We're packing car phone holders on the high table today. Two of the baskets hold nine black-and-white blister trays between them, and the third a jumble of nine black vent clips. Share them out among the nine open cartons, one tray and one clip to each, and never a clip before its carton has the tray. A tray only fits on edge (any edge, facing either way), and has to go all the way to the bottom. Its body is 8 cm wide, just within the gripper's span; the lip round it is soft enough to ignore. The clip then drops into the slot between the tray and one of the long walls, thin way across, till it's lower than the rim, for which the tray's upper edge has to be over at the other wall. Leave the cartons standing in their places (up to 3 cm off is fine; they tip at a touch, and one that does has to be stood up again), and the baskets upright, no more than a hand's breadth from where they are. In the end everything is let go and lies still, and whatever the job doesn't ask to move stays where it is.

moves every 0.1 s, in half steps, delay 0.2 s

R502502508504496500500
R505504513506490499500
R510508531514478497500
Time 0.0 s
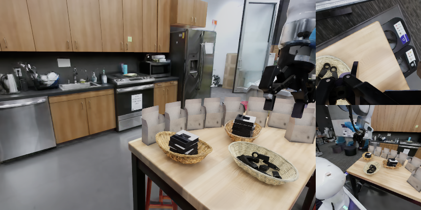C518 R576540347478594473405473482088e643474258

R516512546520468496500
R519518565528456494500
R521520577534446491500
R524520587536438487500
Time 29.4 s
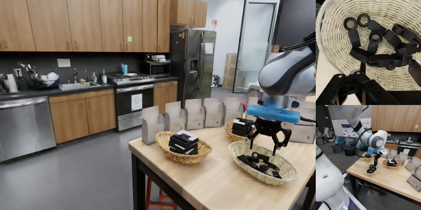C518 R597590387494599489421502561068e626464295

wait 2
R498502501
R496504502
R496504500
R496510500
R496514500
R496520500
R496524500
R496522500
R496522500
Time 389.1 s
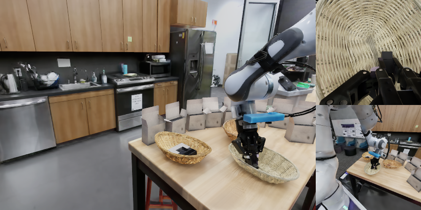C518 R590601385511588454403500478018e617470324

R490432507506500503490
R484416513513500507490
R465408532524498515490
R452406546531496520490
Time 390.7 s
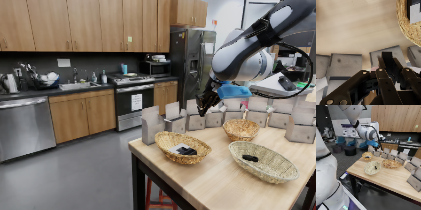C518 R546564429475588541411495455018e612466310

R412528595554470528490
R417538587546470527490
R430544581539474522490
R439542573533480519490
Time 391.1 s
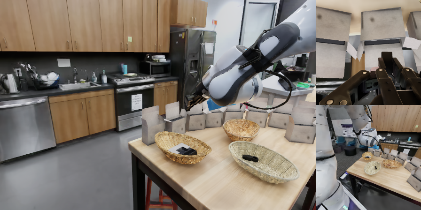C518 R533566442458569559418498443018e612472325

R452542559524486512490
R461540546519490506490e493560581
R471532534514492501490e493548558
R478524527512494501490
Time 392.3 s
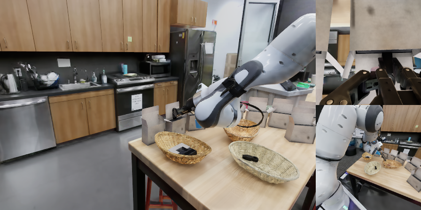C518 R523580454447558561423497436018e611487349

R504494503508500498490
R503498501
hold
hold
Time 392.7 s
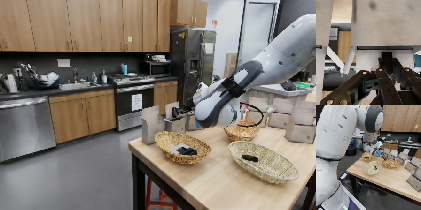C518 R523579454447556563423499436018e611487349

R504500498
R506500499
R505500497
R503500496
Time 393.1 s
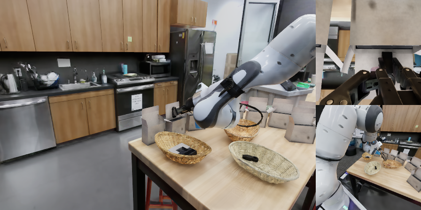C518 R523579454447556564423500436018e610487349

R503500496
R500498496
R501498497
R501498497
R503498496
R504498498
R499498503500498500490
R494500506498496501490
R494500506
R494500506
R494500506
R494500506
R494502506
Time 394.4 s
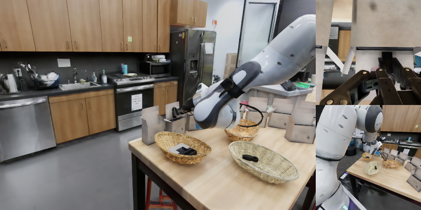C518 R523579454447556564423500436018e611487349

R494504506
R494504506
R495504503
R495504503
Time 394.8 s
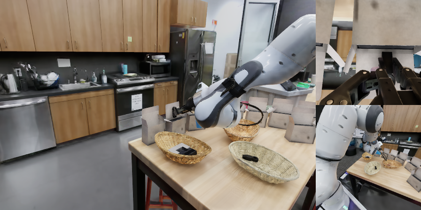C518 R523579455446556563425501434018e612488349

R496502502
hold
hold
hold
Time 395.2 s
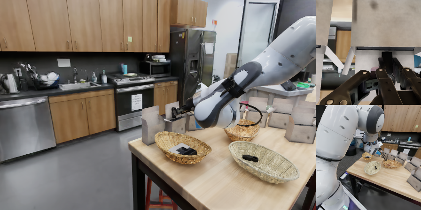C518 R522579455446556562425500434018e612488350

hold
R504504495
R505510493
R507512492
R510516488
R513518486
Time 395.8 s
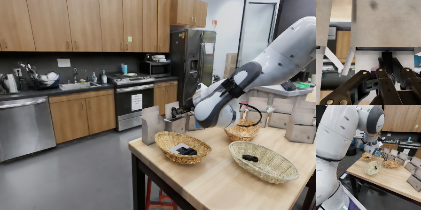C518 R522580455445556562424499434018e612488350

R515518485
R514512488
R510506490
R510502493
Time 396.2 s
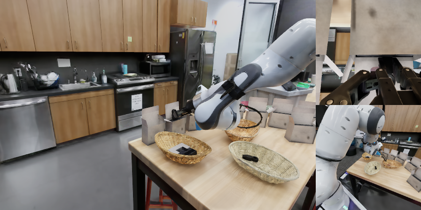C518 R523582454446557561425499434018e612489351

R508500494
R508498494
R508498494
R508500494
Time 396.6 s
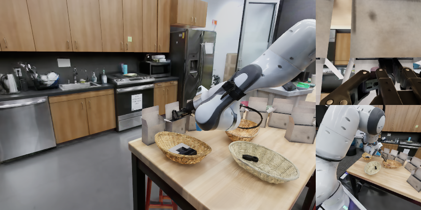C518 R523582454445557561425499434018e612489351

R506500494
R505500497
hold
hold
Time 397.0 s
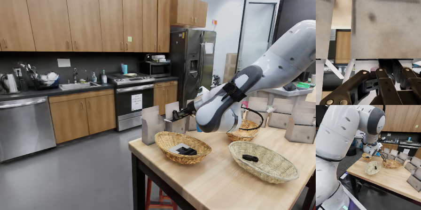C518 R523583453445556562424499435018e612489351

hold
hold
R502498499501500497518
R502498499501500497518
R502498499501500497518
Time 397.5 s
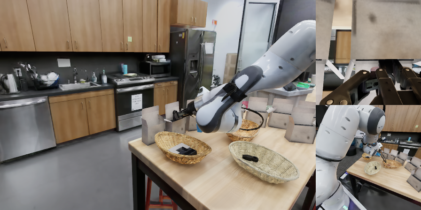C518 R524583453445556562424499435018e612489351

R500498500501500497510
hold
hold
hold
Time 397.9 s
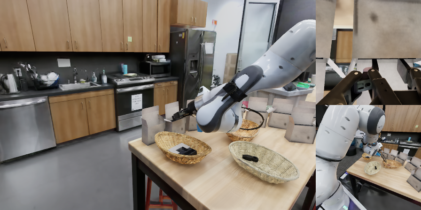C518 R524582453446556563424500435036e612489351

hold
hold
hold
hold
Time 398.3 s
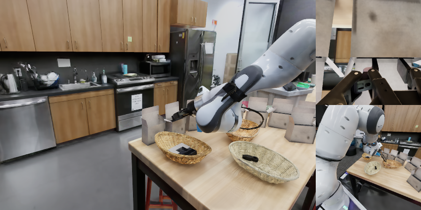C518 R523582453446556563425500434036e612489351

hold
hold
hold
hold
hold
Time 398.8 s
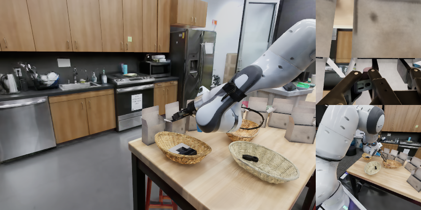C518 R524582453446556563424500435036e612489350

hold
R504490495
R507478492
R513456482
R519436472497500499500
R511416460492502493464
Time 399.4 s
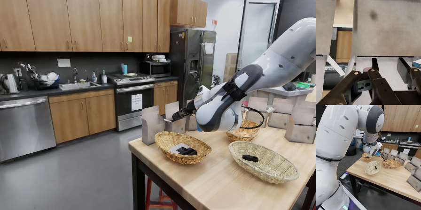C518 R524579453446556563425501434036e612485347

R501404454486504487464
R482416453481506481467
R475434457483506484477
R467452463484506483486
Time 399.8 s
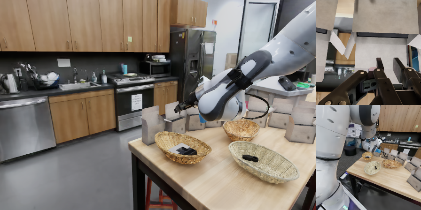C518 R524569449450563560425504434013e611479338

R469466476485506485500
R457482482480508479500
R439492483475510470500
R424512482474510464500
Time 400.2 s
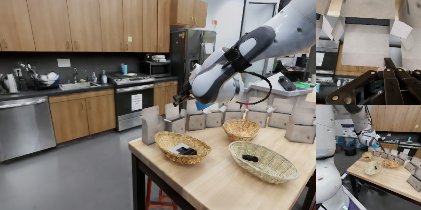C518 R519562442458572555424506435000e604473325

R419528484474510460500
R425552495479510461500
R430570510484510466500
R440578523488508470500
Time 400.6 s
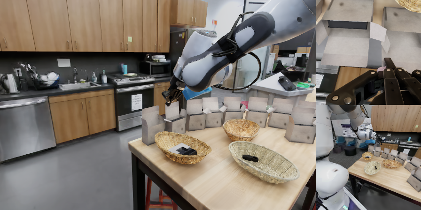C518 R509561434474586543424509436000e598473322

R452578533494508476500
R463570538498506483500
R472560537500506487500
R478552535501504488500
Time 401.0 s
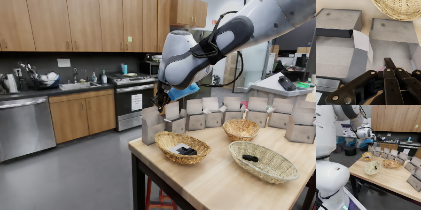C518 R502569433485592537424513437000e591478326

R480544531503504489500
R480540526504504491500
R484540525504504491500
R485540526503504494500
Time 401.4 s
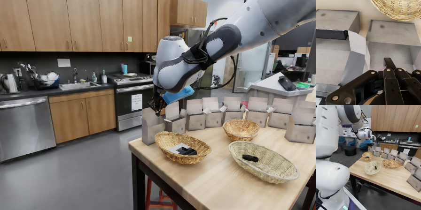C518 R500573434488593535424514437000e588481329

R488542529503504494500
R490538528506504494500
R492534527506504494500
R493528524506504494500
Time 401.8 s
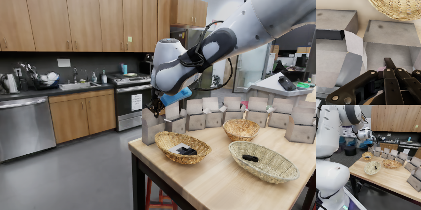C518 R499575434489593534424514437000e586483330

R493524524504502495500
R494524523504502495500
R493526522504502495500
R494524519504502495500
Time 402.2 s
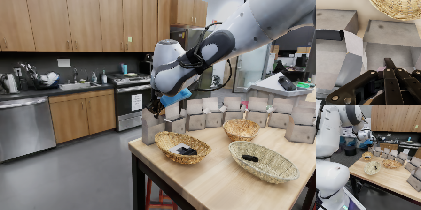C518 R499576435489593535424515437000e585484331

R495518516
R497508511
R498500505
R501494502
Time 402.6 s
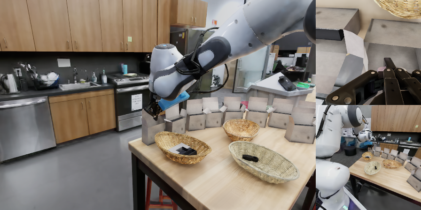C518 R498580437492593536424518438000e584486333

R504494498
R504496495
R504498495
R504498495
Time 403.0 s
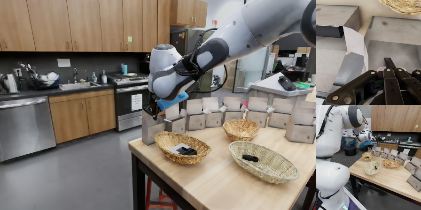C518 R498579438491593537424518438000e583486333

R503498494
R503498494
R503498494
R503498494
R503498494
R503500494
R502500495
R502502495
hold
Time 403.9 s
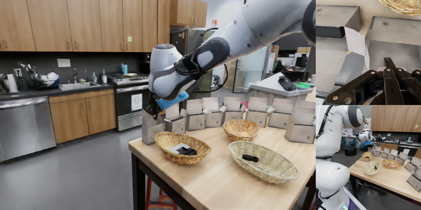C518 R498579438492593537423518438000e584486333

hold
hold
hold
hold
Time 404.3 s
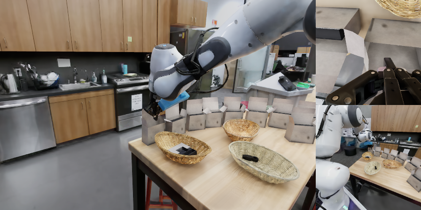C518 R499579437492593536424518438000e584486333

R504498507
R507498510
R512498514
R513496516
R514498513
R514498513
R513496511
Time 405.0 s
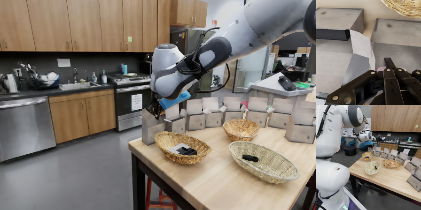C518 R501579440492593537422517439000e585486333

R512494510
R508496507
R508494507
R508494507
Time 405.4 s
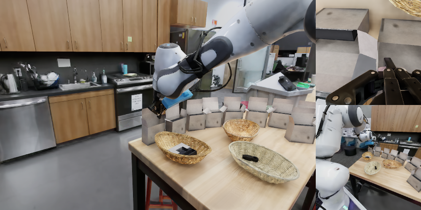C518 R503578441492593537422518440000e586485333

R507496505
R504498503
hold
hold
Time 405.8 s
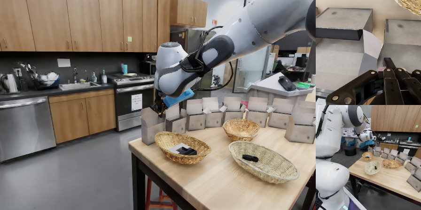C518 R505577442492593537422518440000e586485334

hold
hold
hold
hold
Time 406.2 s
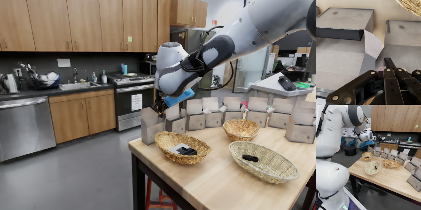C518 R505577442493593537423519438000e586485333

hold
hold
hold
hold
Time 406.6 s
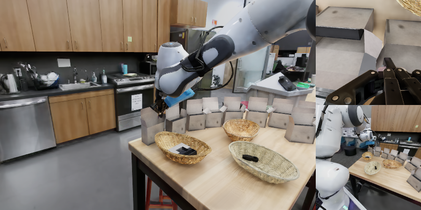C518 R504577442492593537424518438000e586485334

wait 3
R500492496
R501486493
R504478482501494493540
R508474473501488488540
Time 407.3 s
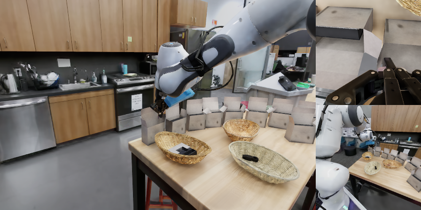C518 R504577442491593537424517438000e587484333

R514472458499476478540
R523470449499468469540
R530480445498458458540
R535488443500452453540
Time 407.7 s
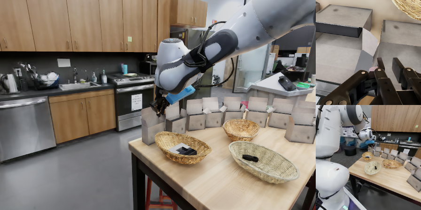C518 R505573438493593535432521430030e588482331

R539502445498446449540
R540512447495444448539
R541522449494444446530
R542526451492444447521
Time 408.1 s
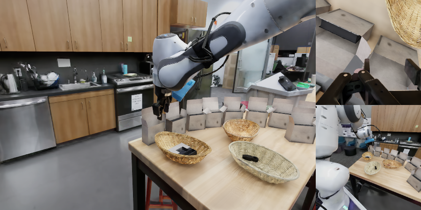C518 R508573428504595532459531414067e589480328

R540528451491442448512
R541528453489442449500
R541528453489442449500
R540528456487444450500
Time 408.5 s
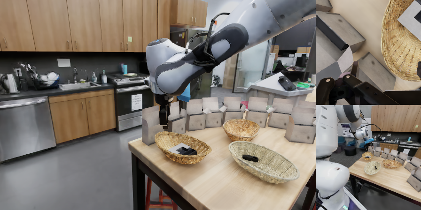C518 R513579420517594529495530405088e589479327

R538526457485444451500
R536524458483444450500
R536522461481444451500
R532522462479446452500
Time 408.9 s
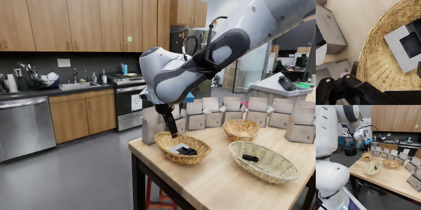C518 R518584411529592526529517406088e588480326

R529524469481450456500
R525528475483456459500
R519528485487464466500
R514528492490472473500
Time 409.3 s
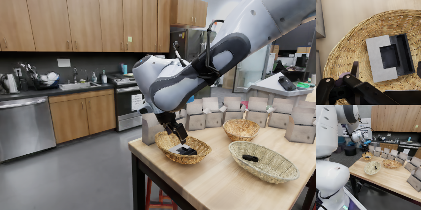C518 R523589402542588523558494418088e586480325

R509522504497482481500
R506518511501488486500
R503508514503494489500
R500502516507498492500
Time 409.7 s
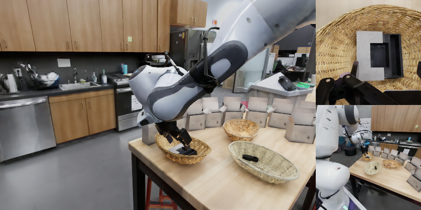C518 R525593399545586523564486425088e585481326

R499496519508500494500
R499494519508500494500
R499494519508500494500
R499494519508500494500
